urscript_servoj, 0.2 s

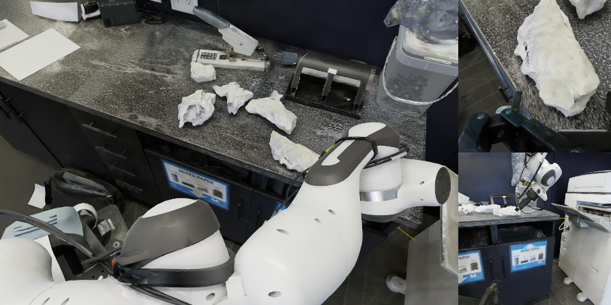R joints -38 58 41 -72 10 112 74, 722 27 45, -4 70 -71, 100 4 -2, 88. Camera 271 -220 749, 32 49 -81, 84 -54 1
servoj([-0.6557, 1.0058, 0.7173, -1.2616, 0.1746, 1.9493, 1.2898])
rq_move(0)

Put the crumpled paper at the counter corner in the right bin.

servoj([-0.6317, 1.0435, 0.7167, -1.2558, 0.1703, 1.9931, 1.2750])
